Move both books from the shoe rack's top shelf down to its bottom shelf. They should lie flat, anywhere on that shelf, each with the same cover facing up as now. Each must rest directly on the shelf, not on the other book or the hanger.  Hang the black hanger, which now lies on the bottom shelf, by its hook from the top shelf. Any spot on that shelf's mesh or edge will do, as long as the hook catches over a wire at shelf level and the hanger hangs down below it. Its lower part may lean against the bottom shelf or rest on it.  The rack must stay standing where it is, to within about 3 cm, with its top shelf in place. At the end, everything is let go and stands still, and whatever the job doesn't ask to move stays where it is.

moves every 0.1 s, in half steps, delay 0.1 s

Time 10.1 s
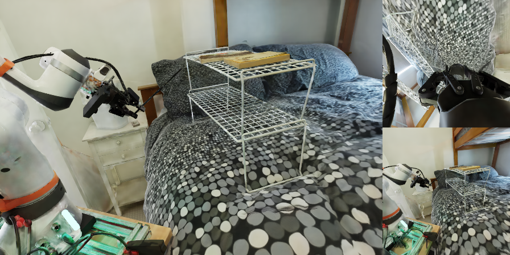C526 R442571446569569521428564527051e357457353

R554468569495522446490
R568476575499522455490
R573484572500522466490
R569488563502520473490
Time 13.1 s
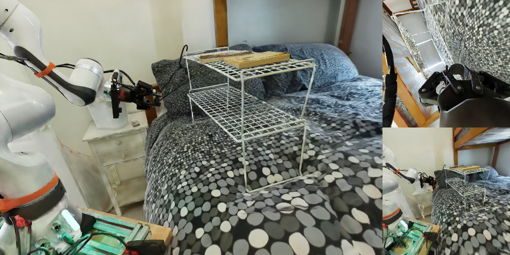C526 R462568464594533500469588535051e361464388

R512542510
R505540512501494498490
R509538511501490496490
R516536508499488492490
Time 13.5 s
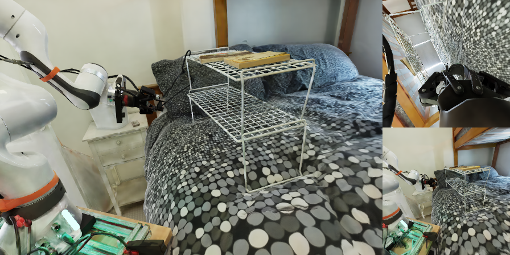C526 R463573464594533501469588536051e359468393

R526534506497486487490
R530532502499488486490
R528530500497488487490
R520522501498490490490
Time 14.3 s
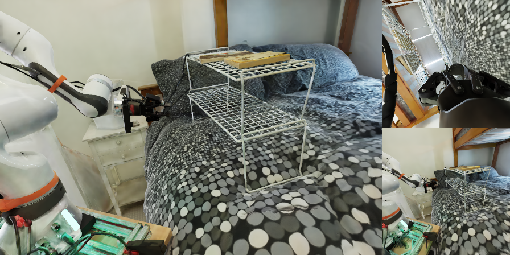C526 R468579464597523508476591532051e351478400

R517520504498490493490
R513516503498492496490
R509512505498494499490
R505510507
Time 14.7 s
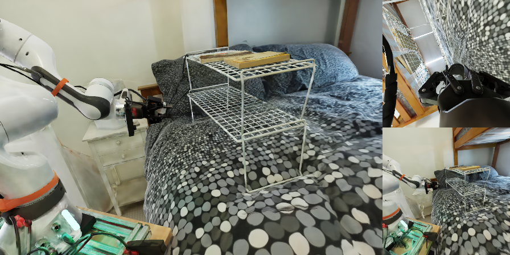C526 R470580463598519509479593531051e349482402

R501508508
R501508508
R501508508
R501506508
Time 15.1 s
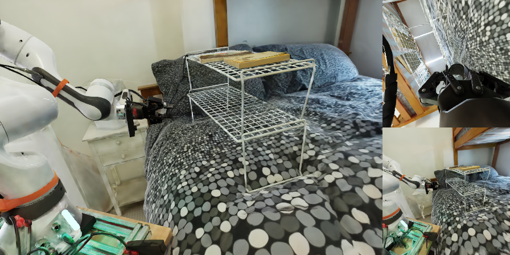C526 R470581464598519510478593531051e348483403

R500504506
R499502504
R499500504
hold
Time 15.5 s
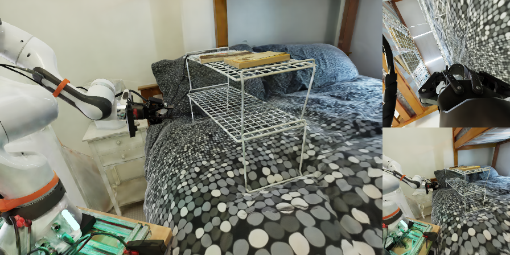C526 R471581464597520511478592531051e348483403

hold
R497500503500498500538
R497500503500498500538
R499500502500498500538
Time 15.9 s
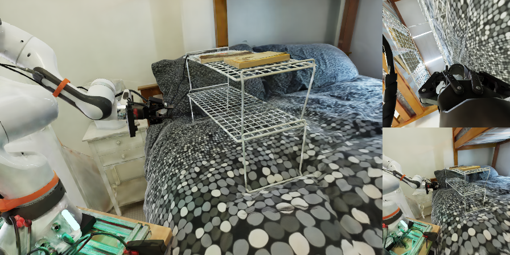C526 R470581465597521512477592530058e348483403

R500498497501502498530
R502496494501502498521
R502496491501502498512
R501496493
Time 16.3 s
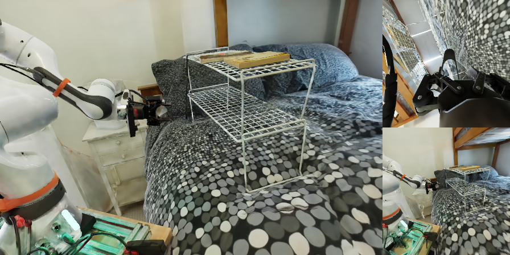C526 R470582465597521512477592530088e348483404

R501496493
R501498493
R501498493
R500498494
R500498494
R498498496
R498498496
R470474493
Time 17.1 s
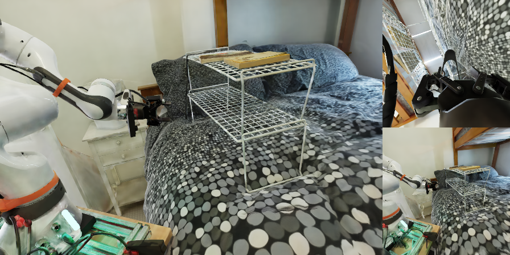C526 R471581464597520512477592530088e347483402

R442452488
R451418477507508511500
R471398466509512523500
R506384450512518536500
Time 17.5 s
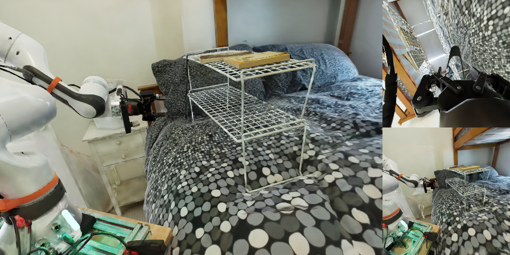C526 R465569465598516512481591537088e347477393

R531388438512522544500
R539404431510522550500e610380360
R525456445504516542500e584422403
R522456456503512539500
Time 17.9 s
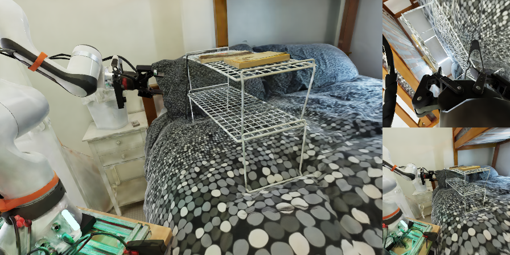C526 R471546457595530504472582550088e354462374

R521436463506510536500
R529400462510510535500
R541382464514510533500
R547374466516510531500
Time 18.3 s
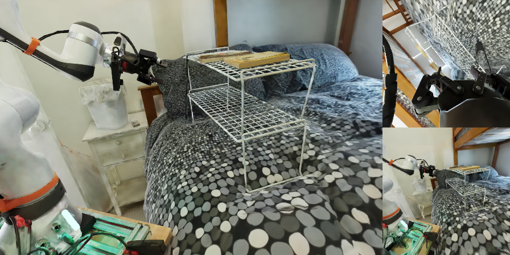C526 R476534450588547498463572559088e359457362

R560388469516510531500
R573406472516510531500
R586436475512510529500
R593460479510510529500
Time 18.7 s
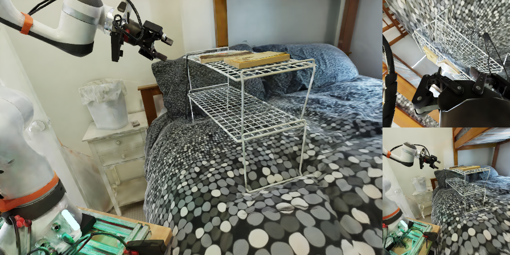C526 R485516444581558499459558571088e361455354

R584482487505508525500
R590500495505506525493
R595508499504506524493
R606512498504506524495
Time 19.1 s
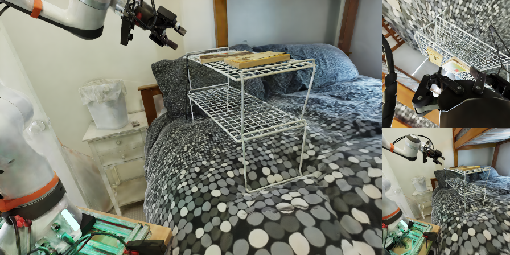C526 R496512442575566499458548577081e369453355

R613516496504508524500
R618518497505508522500
R619520498506506524500
R595520502503504518500
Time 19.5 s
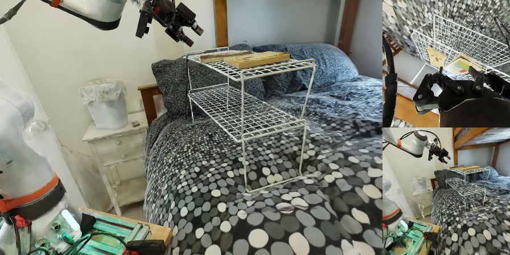C526 R510513440568573499459539582081e380451358

R597518500503504518493
R598518499503504518493
R606518495506504521494
R590516495503502518500
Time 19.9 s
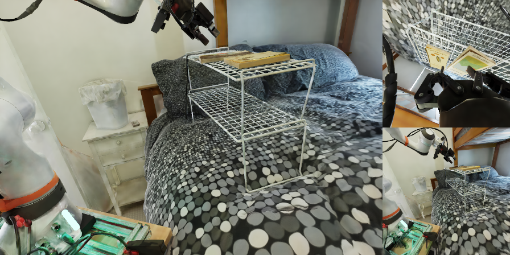C526 R522514440563578500460532586074e392450361

R596518494503502518500
R600520495505504519500
R609520495506504521500
R593518495504502517500
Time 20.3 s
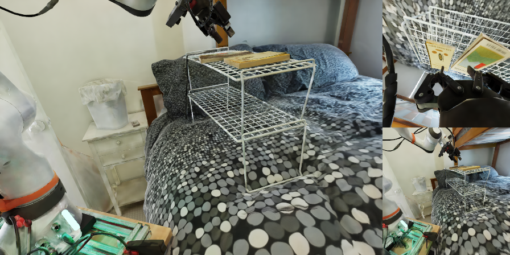C526 R533515438557582501462525589074e402451364

R599520494504502517493
R602520494506504518493
R609520492509504521495
R595518493506502518500
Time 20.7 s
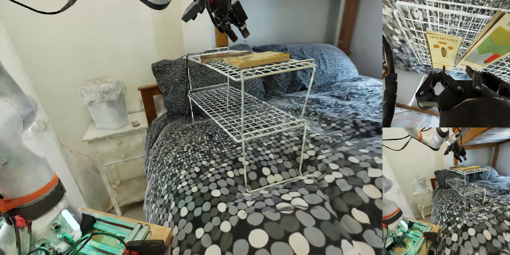C526 R545516438551586503464518592067e414454366

R601520491506502518500
R604522491507502519500
R609522492509504521500e611562530
R597520490507502516500e596558528
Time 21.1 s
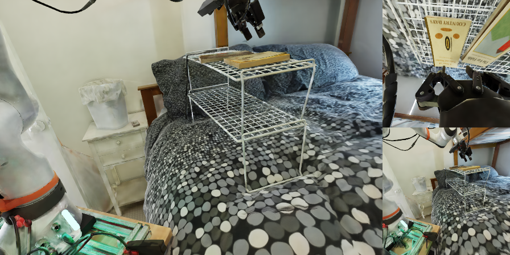C526 R556517436544589505468510594067e425459368

R592520493506500515493
R579520499504500514493
R571520499504500511495
R565518497504498511500
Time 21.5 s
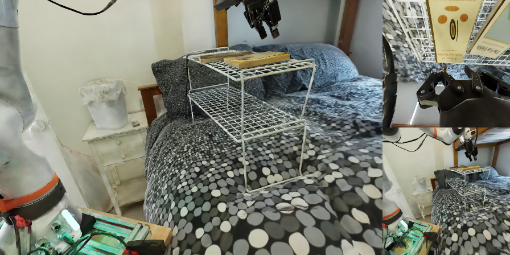C526 R566518436539592508471505595060e435465371

R558520494502498510500
R550518493501496508500
R546518492502496507500
R542518491500496506500
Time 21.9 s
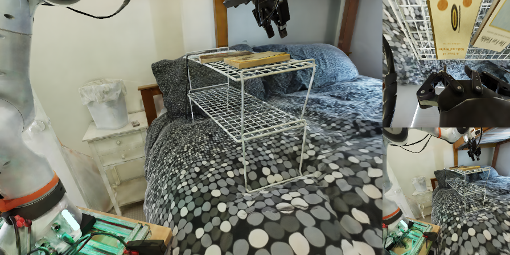C526 R571518436537593509472502596060e441470373

R540518489500496506500
R539518488500496506500
R533518489500496506500
R527520489499496504500
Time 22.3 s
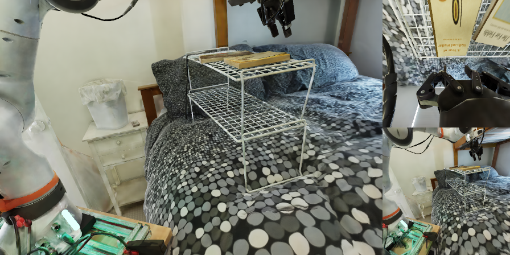C526 R574518436535593510473500596060e444474374

R522520490499496504500
R517518489497496503500
R516518487497496503500
R516518484497496503500
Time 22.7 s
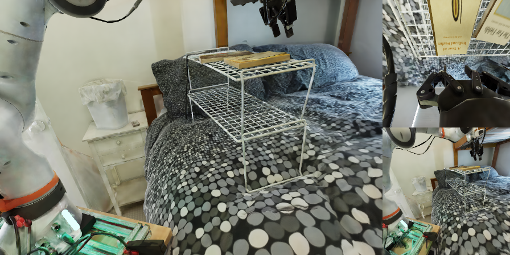C526 R575519436535593510473500596060e446476374

R514516486
R511512491
R505506497
hold
